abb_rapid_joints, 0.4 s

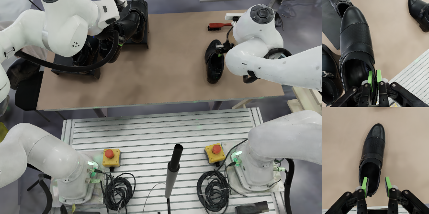R joints 15 -34 1 -160 -8 146 28, 409 -304 151, 34 1 -94, -5 -100 -2, 36. L joints -32 -37 0 -144 -3 134 3, 391 152 286, 34 -28 -90, -53 -84 6, 6. Camera -212 27 933, 43 -2 -90, -7 -100 -1
T_ROB_R: MoveAbsJ [14.5,-34.4,1.4,-160.0,-7.6,145.7,28.4], vmax, fine, tool0;
T_ROB_R: g_MoveTo 36.4;
T_ROB_L: MoveAbsJ [-32.3,-36.8,0.4,-144.0,-3.2,133.9,2.6], vmax, fine, tool0;
T_ROB_L: g_MoveTo 6.3;

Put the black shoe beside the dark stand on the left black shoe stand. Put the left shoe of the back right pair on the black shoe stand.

T_ROB_R: MoveAbsJ [13.1,-35.7,3.4,-161.1,-8.0,145.2,32.6], vmax, fine, tool0;
T_ROB_L: MoveAbsJ [-28.7,-42.3,3.8,-146.8,-1.5,133.3,4.5], vmax, fine, tool0;
T_ROB_L: g_MoveTo 0.0;
